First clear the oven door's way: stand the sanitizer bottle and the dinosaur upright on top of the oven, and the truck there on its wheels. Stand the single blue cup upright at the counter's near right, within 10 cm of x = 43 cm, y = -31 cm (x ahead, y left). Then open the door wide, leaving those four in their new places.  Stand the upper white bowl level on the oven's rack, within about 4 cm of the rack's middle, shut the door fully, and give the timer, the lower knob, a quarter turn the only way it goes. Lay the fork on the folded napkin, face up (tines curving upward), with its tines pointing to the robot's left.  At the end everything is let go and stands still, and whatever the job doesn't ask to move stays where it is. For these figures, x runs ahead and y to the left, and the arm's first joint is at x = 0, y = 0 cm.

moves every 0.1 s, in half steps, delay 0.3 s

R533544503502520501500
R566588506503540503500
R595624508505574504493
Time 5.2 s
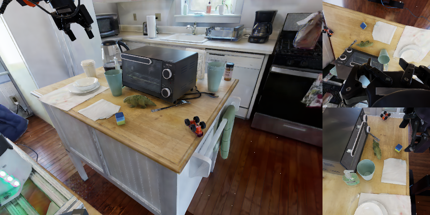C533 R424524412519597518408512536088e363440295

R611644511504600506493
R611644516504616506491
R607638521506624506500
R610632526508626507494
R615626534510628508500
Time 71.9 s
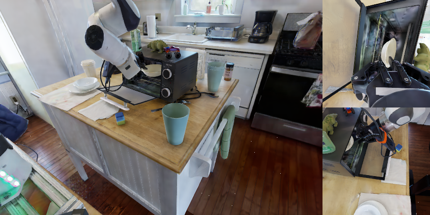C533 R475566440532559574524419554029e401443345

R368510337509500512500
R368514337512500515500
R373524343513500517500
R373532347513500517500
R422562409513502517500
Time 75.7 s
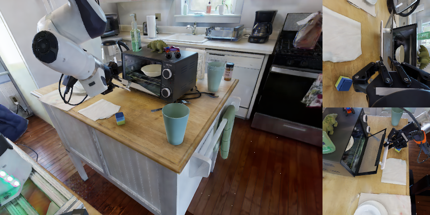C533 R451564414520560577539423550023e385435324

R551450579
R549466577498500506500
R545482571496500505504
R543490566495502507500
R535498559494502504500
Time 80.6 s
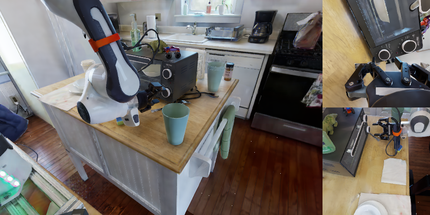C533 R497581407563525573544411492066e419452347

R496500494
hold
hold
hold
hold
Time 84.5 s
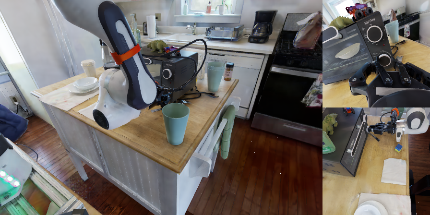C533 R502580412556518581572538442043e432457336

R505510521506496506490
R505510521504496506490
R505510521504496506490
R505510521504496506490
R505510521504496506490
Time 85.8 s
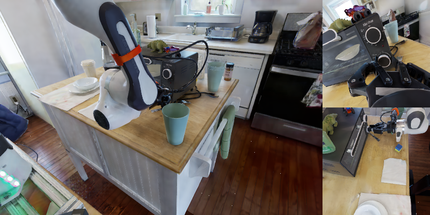C533 R504579412557516581571539442058e432456334

R434384453481456457500
R431374455468438427500
R434386460460424408500
R437404467457420400500
R441420475456418396500
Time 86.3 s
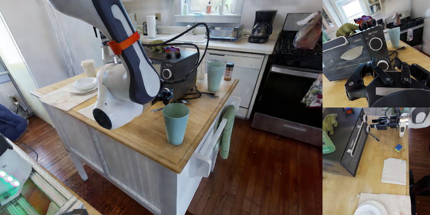C533 R501567407546514588586520452066e426451330

R451428483459416392500
R465436486471412390500
R478444484480410389500
R500476481487406392500
R517508481491404393500
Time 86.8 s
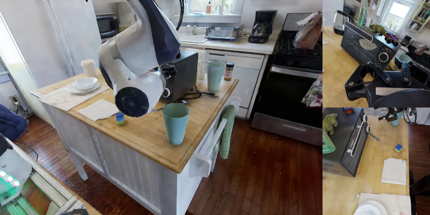C533 R497552402512520597589455498066e417445325

R528540487491398399500
R533562490489394403500
R534574495487392404500
R534576499487390404500
R533572503491382412500
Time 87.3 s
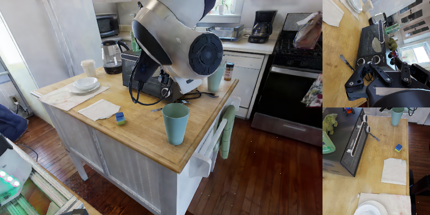C533 R501545398473537589514410542066e424449325

R531566502494374421500
R535566502494370428500
R540568499492368432500
R544570503502366439500
R543568504510364446500
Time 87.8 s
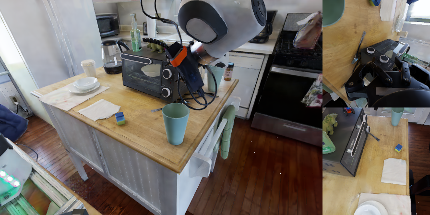C533 R508555398451566557434429525066e436460332

R546570508518362453495
R548572508522362457495
R549572517527362459500
R546572525534364459500
R545576535537366460500
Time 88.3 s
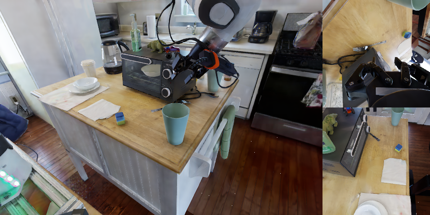C533 R516566400449584520420463452061e445474341

R545582541538368458500
R529586538525406471500
R514586532510442482500
R502564518500472494500
R500542506497484497500
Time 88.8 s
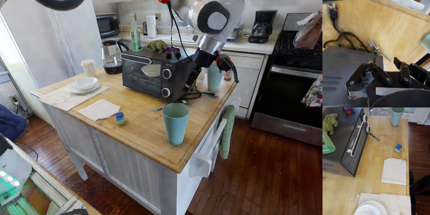C533 R525578408464593508477499403061e448483347

R503524499495490496500
R501512496495492496500
R499508496492494497500
R496510494492494497500
R495510496494496500500
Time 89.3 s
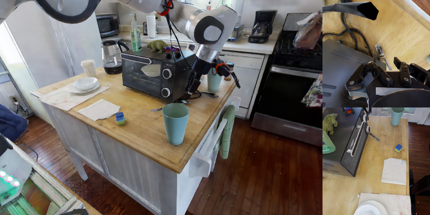C533 R525585411465593507487503401061e449487349

R494510498
R494506498
R497502497
R499498496
R499496496
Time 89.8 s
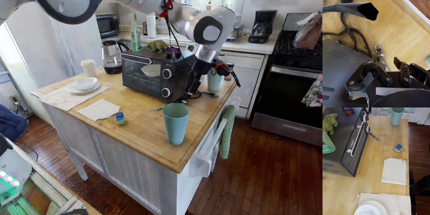C533 R525586411466594504490501401061e449488350

R499496496
hold
hold
hold
hold
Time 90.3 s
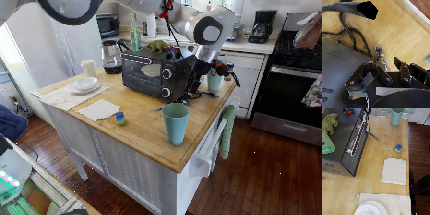C533 R525586410466594504490500401061e449488350

hold
R491514507
R483528513
R480540514
R483550513
R488550509
R494548504
R497540503
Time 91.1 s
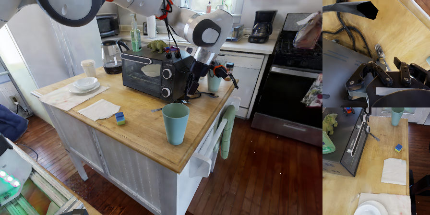C533 R523590412465593503490499400061e449489351

R499534502
R499528504
R501524504
R503516499
R505510493501500496500
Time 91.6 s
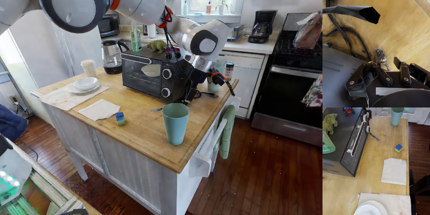C533 R522597412464593502490499401061e450492352

R510506484501496496492
R512502479503494497492e507492479
R512502472503488497489e509492475
R511500470505486498500
R507500468504484499494
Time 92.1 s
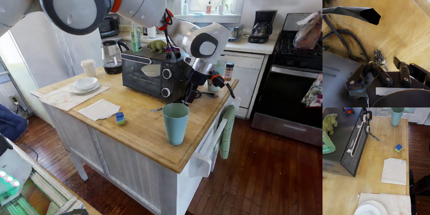C533 R523598410465594501490498401053e450493351

R503500467506484500500
R498500470504482501500
R494500470504482501500
R482498485504486501500e504480472
R470496496503488503500e502474471
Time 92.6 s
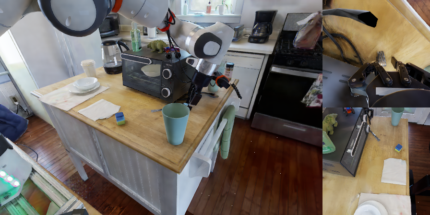C533 R527598404467594499497498400046e451493349

R463494504505490504500
R460492505504494501500
R467492503
R475490500
R482490498
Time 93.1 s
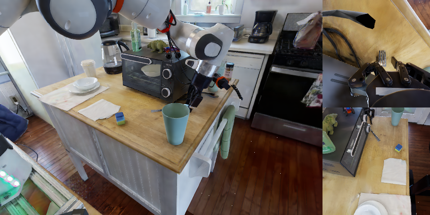C533 R525599403465594497503499400046e452492347

R486490497
R488490498
R488492498
R484494497
R480500495
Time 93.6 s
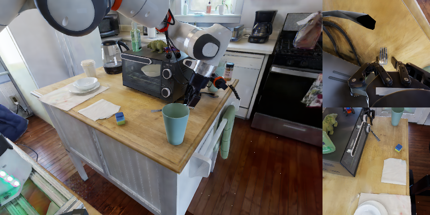C533 R524599403466594497504499400046e451490346

R480508495
R484512497
R492512499
R497506501
R504502501
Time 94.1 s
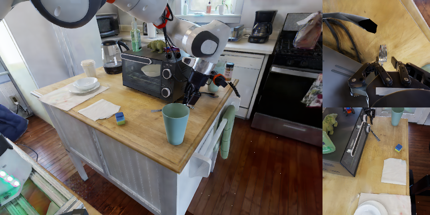C533 R522597403466594498505500400046e451487344

R506500502
R506500502
R506500502
R506500502
R506500502
R506500502
R506500502
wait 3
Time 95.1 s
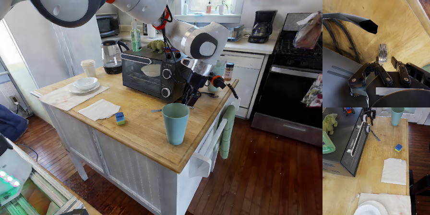C533 R521598402466594498505500400046e451487344

R500504500
R500504500
hold
hold
hold
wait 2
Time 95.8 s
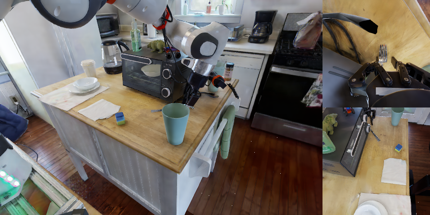C533 R522598403466594498504500400046e451487344

hold
hold
hold
hold
hold
